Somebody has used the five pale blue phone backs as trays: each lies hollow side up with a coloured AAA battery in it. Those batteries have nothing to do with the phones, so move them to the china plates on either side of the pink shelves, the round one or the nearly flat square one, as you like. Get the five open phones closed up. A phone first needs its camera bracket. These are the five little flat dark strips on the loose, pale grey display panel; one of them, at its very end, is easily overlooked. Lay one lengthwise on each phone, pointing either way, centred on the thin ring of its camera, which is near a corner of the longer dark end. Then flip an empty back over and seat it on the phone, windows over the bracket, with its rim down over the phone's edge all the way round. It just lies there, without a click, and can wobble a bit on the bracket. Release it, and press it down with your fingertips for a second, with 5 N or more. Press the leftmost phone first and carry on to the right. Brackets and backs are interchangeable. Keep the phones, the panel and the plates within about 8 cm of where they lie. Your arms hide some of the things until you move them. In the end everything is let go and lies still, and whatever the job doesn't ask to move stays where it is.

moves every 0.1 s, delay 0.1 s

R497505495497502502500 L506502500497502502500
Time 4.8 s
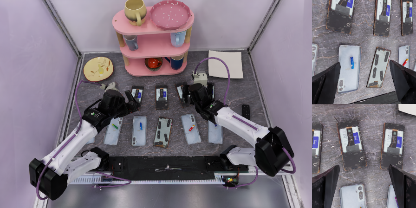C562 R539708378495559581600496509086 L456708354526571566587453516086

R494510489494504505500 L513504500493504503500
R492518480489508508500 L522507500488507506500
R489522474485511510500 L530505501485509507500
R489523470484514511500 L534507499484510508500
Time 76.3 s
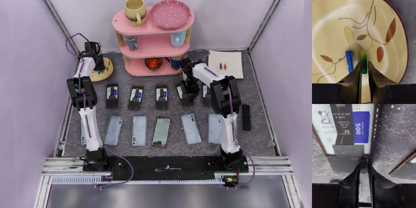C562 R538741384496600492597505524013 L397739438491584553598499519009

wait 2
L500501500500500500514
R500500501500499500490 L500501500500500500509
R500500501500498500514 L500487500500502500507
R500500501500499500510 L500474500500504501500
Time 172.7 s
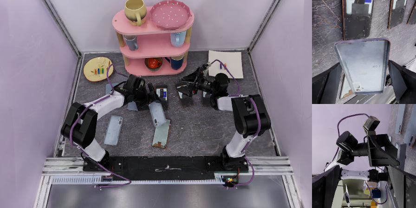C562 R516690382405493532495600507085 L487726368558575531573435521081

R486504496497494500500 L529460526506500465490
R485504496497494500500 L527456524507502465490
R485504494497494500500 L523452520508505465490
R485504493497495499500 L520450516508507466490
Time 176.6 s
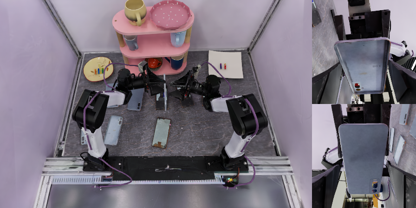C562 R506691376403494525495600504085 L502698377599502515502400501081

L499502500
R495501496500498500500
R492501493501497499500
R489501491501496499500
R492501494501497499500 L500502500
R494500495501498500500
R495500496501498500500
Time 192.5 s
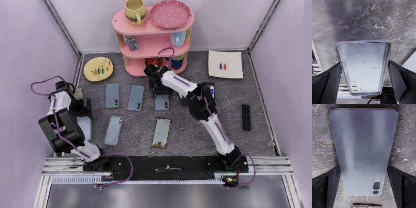C562 R496742392498598522600501506080 L387730348498599511597500523080

R501499501499500502490 L500484502503501501490
R501500500498500503490 L499487501503501502490
R501500500498500504490 L499489502502501502490
R500500500498500504490 L498490503502501502490
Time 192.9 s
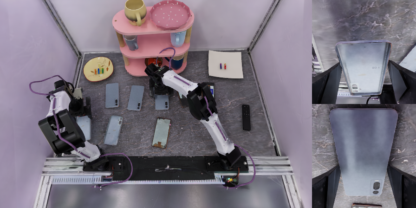C562 R496743392496598520600503506080 L387728348498599511597500523080

L498490503502501502490
L497490503503501502490
L498491502502501502490
L498494501
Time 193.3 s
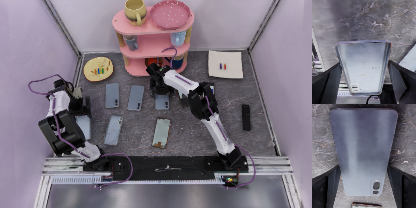C562 R496743392494598519600505506080 L387726348497599513597500523080

L499497500
hold
hold
hold
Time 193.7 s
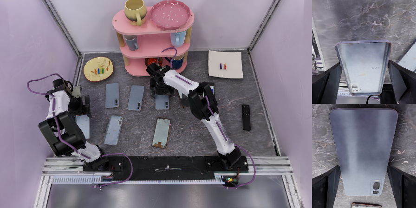C562 R496743392494598519600505506080 L387725348496599514597500523080

hold
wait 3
R500500500500500500514
R501499500500500500506
R502488500500500500505
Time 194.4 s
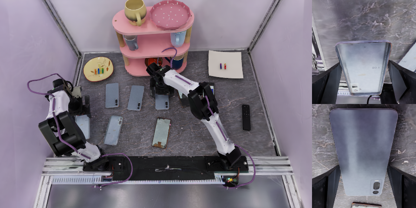C562 R496743392494598519600505506084 L386725348496599513597501523080

R503477500
R501472502
R499469504501500500500
R498475504
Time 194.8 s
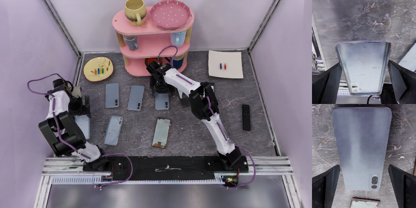C562 R496736394492598520600507505085 L386725348496599513597501523080

R501486499
R503498496498500497462
R502503497499500498462
R501508499500500498473
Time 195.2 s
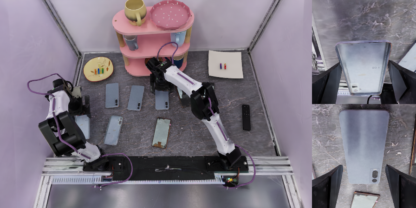C562 R496734393493598520600506506048 L386725348496599513597501523080

R500514500
R500517500
R500517501
R499515502
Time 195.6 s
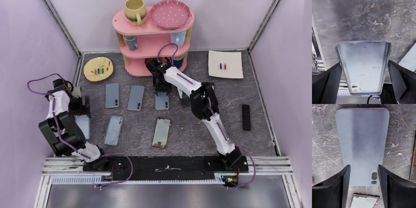C562 R497737393493598519600506505047 L386725348496599513597501523080

R498514503
R498512503
R499513502
R499515501
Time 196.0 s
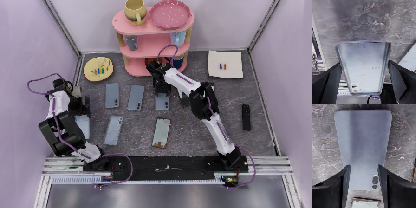C562 R496739393493598520600506505047 L386725348496599513597501523080

R500515501
R504521496497500496500
R507528491495500494500
R510533487492499493500
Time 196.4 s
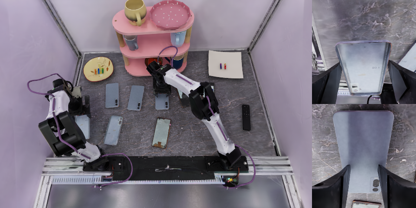C562 R496741393493598520600506505047 L386725348496599513597501523080

R510533488492499493500
R512537485491500491500
R514541482490499490500
R516544480489499490500
R517546479488500489500
R518548478487500488500
R519550476486500488500
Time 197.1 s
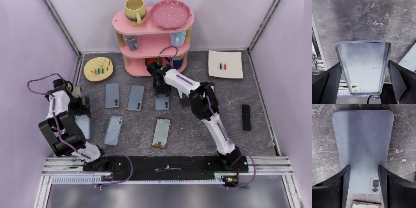C562 R496741393493598520600506506047 L386725348496599513597501523080

R520552475485499487500
R521555473485499487500
R521554473485499487500
R521554473485499487500
R521554473485500487500
R521554473485499487500
R521554473485499487500
R521554473485499487500
R521554473485500487500
R521554473485500487500
R521554473485500487500
R521554473485499487500
R521554473485499487500
R521554473485499487500
R521554473485499487500
R521554473485500487500
R521554473485500487500
R521554473485499487500
R521554473485499487500
R521554473485499487500
R516543480488500489500 L508500506505498498490
R511532486491500492500 L515500512509495496490
R507518491494500494500 L523498518513494494490
R503505495497500496500 L526492527518492493490
